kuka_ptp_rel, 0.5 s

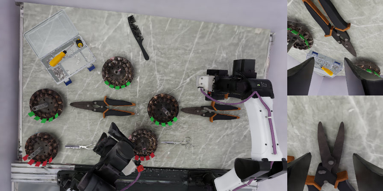R joints 1 136 116 -70 -20 -91, 460 -272 41, -1 35 -94, 100 3 0, 73. L joints -36 84 73 -65 -3 91, 273 160 170, 23 -11 -97, -77 59 -25, 52. Camera 477 96 804, -10 -8 -99, 5 -100 8

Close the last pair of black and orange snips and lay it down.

R: PTP_REL {A1 0.00, A2 0.56, A3 -1.94, A4 2.60, A5 0.00, A6 -0.04}
R: GRIP(73.4)
L: GRIP(51.9)
